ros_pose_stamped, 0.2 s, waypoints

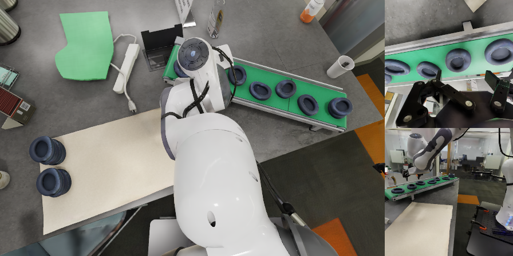R 728 74 176, 45 -26 -86, 49 87 -1, 88. Camera 291 202 818, 32 -9 -94, -1 -100 9
pose: {position: {x: 0.7278, y: 0.0744, z: 0.1763}, orientation: {x: 0.243, y: 0.932, z: -0.073, w: 0.258}}
gripper: {position: 0.0879}

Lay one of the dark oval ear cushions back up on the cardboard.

pose: {position: {x: 0.7380, y: 0.0670, z: 0.1772}, orientation: {x: 0.244, y: 0.927, z: -0.074, w: 0.275}}
